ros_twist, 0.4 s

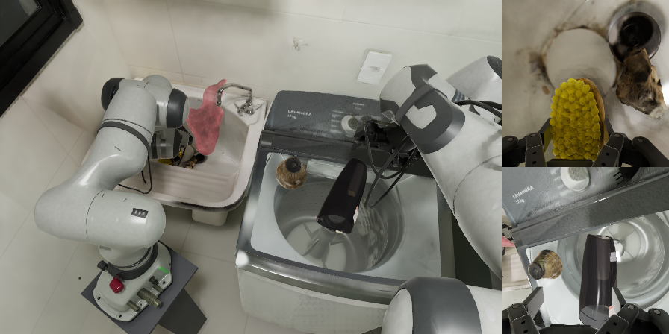R 492 -88 597, -2 34 -94, 14 -93 -34, 88. L 442 680 30, 2 18 -98, -26 -95 -18, 66. Camera -61 -96 1282, 45 29 -84, 55 -84 0

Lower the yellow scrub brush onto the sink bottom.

right_twist: {linear: {x: 0.000, y: 0.000, z: 0.000}, angular: {x: 0.00, y: 0.00, z: 0.00}}
right_gripper: {position: 0.088}
left_twist: {linear: {x: 0.000, y: 0.001, z: -0.019}, angular: {x: 0.00, y: 0.00, z: 0.02}}
left_gripper: {position: 0.082}
